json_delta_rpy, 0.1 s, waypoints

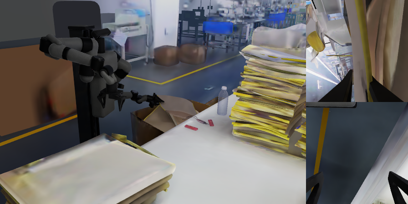R 236 -359 174, -5 2 -100, 100 1 -5, 89. L 239 504 -98, 90 33 -29, -31 1 -95, 17. Camera 896 -1604 713, -31 89 -34, 94 33 0

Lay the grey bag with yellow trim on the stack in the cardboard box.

{"right": {"position": {"x": -0.1, "y": 1.0, "z": 0.2}, "rotation": {"roll": 0.1, "pitch": -0.5, "yaw": -0.1}}, "left": {"position": {"x": 14.5, "y": 7.5, "z": -29.3}, "rotation": {"roll": -0.3, "pitch": -0.2, "yaw": 1.1}, "grip": 0.00}}
